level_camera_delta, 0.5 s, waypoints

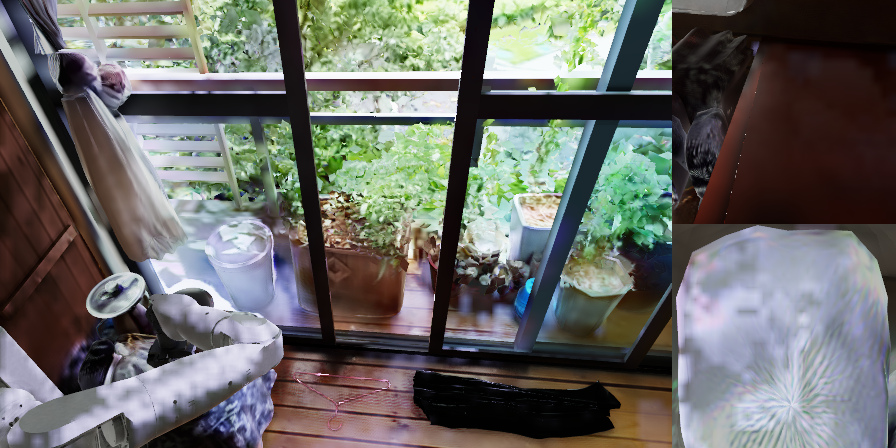R -570 1258 772, 4 94 -33, -99 0 -12, 89. L -1001 862 578, -1 100 -2, -100 -1 6, 89. Camera 1707, -4 67 74, 100 7 0

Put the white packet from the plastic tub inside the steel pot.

R497548490500500500501
